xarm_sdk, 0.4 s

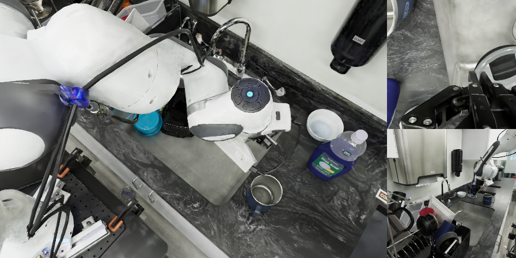R 570 -285 128, 29 -3 -96, 14 99 1, 9. Camera 176 -387 899, 34 29 -89, 64 -77 0
arm.set_servo_cartesian([570.2, -285.3, 128.1, 179.3, 17.1, 171.9])
arm.set_gripper_position(82)

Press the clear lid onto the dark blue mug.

arm.set_servo_cartesian([494.7, -365.5, 171.0, 180.0, 6.9, 154.5])
arm.set_gripper_position(1)
